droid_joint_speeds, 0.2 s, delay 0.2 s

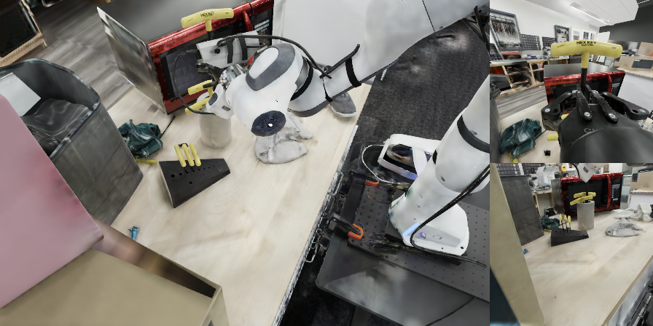R joints -11 0 28 -129 -106 119 -50, 654 2 321, 75 -66 -12, -66 -75 0, 12. Camera 246 659 824, 26 -56 -79, -90 -43 0

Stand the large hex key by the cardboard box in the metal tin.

[0.02, 0.20, 0.00, -0.10, -0.17, -0.15, 0.42, 1.00]
